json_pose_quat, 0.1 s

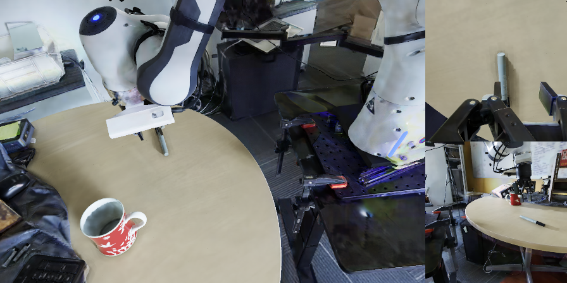R 586 -95 94, 1 -23 -97, 99 15 -2, 50. Camera 420 452 576, 1 -71 -71, -99 9 -10
{"arm": {"position": [0.586, -0.095, 0.094], "rotation": [0.082, 0.645, 0.755, -0.085], "gripper": 0.050}}

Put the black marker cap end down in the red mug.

{"arm": {"position": [0.572, -0.099, 0.094], "rotation": [0.095, 0.618, 0.776, -0.080]}}
